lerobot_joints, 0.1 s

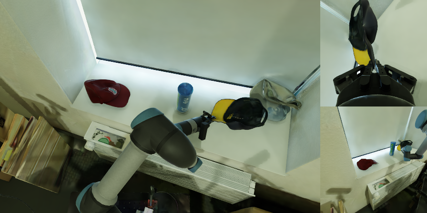R joints -225 -37 111 -228 -103 67, 556 -445 61, 46 -78 -43, -61 8 -79, 7. Camera 12 -168 1257, 46 1 -89, 1 -100 0
{"j1.pos": -225.0, "j2.pos": -36.6, "j3.pos": 110.9, "j4.pos": -227.8, "j5.pos": -103.2, "j6.pos": 67.4, "grip.pos": 8}

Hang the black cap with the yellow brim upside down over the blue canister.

{"j1.pos": -226.3, "j2.pos": -37.5, "j3.pos": 113.0, "j4.pos": -232.8, "j5.pos": -99.7, "j6.pos": 55.4, "grip.pos": 0}
